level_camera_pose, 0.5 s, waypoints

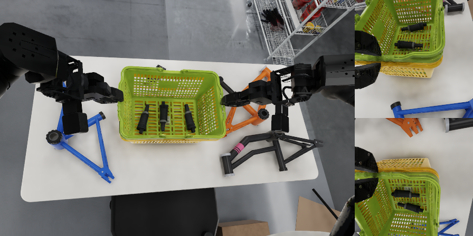R 304 677 324, -50 86 11, -87 -49 -5, 12. L -59 678 303, 48 85 19, -86 50 -6, 13. Camera 894, 18 92 35, 98 -20 0
R576669331450586511413451495012 L485669326548585519414550494013

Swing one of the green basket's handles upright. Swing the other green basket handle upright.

R573656331446584510416446496004 L488656326553583519416554494005
